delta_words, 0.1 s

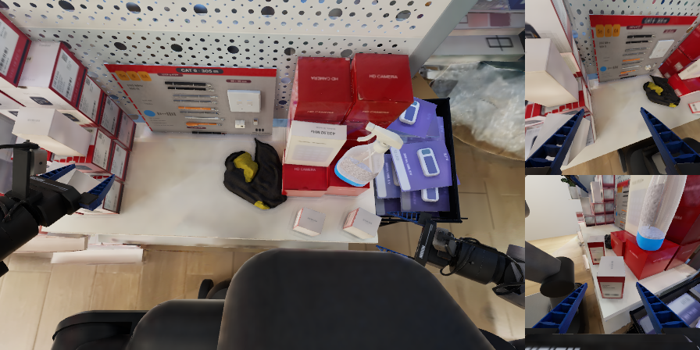R 332 748 60, -85 37 38, 41 0 91, 91. L -377 576 168, 27 64 72, 96 -10 -27, 99. Camera 838, 0 96 28, 100 0 0

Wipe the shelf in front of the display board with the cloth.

R right 0 tipaway 0 open 1 L right 6 down 3 near 4 tipnear 1 cw 1 open 2
